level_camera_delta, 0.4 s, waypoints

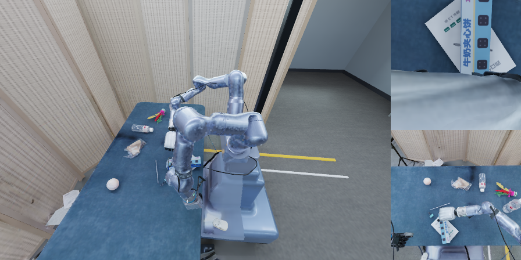R -116 729 593, 28 96 3, 13 0 -99, 73, tips -21 87 119, -35 149 128, -33 76 79, -49 76 68, -62 75 55. L -27 741 355, -26 43 87, 12 90 -41, 74, tips 8 82 126, 23 144 140, 30 74 94, 41 75 75, 56 74 64. Camera 852, 0 68 74, 100 0 0

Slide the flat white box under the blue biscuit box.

R494477536500500500507t500501500i500499500 L500500500500500500506t500501500
